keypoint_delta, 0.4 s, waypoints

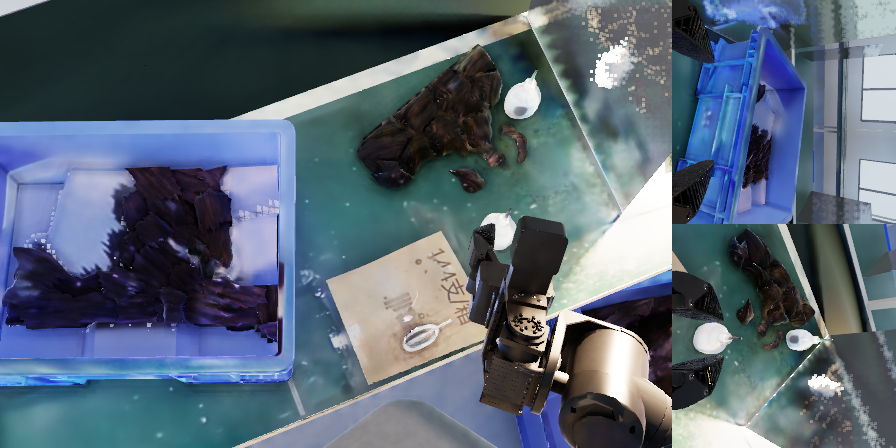R 212 979 323, 16 65 75, 98 1 -21, 34. L -260 911 29, -24 29 93, 96 -3 26, 92. Camera 1101, 0 95 32, 100 0 0

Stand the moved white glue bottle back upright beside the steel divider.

R503547526505501498496501500
